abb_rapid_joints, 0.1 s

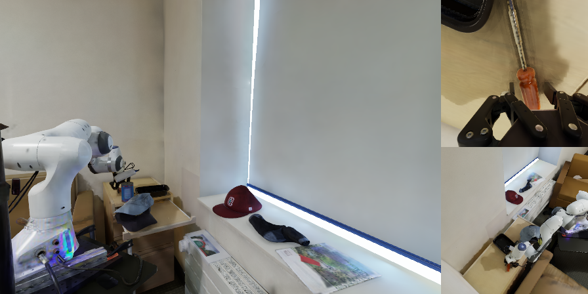R joints 39 77 -3 -51 -1 148 -38, 694 511 17, 32 17 -93, -92 28 -26, 57. Camera -386 -825 539, 88 46 -12, 46 -89 3
MoveAbsJ [38.5,76.5,-2.6,-50.8,-0.6,148.3,-38.1], vmax, fine, tool0;
g_MoveTo 56.8;

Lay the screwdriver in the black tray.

MoveAbsJ [38.4,76.2,-2.6,-51.4,-0.5,148.5,-38.2], vmax, fine, tool0;
g_MoveTo 57.4;
